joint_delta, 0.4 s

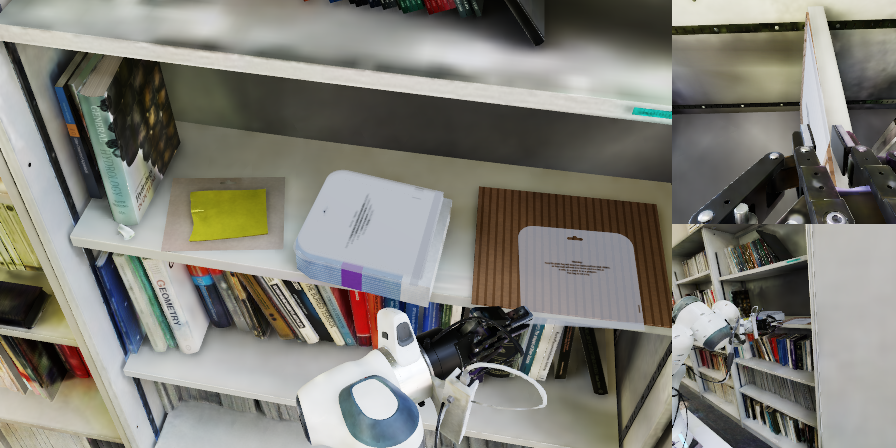R joints 101 -52 -85 -126 -142 79 21, 662 -198 451, 51 -86 2, 2 -1 -100, 17. Camera -5 -4 1354, 68 7 -73, 9 -100 -1

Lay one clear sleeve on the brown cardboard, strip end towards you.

R427494540449508509492493
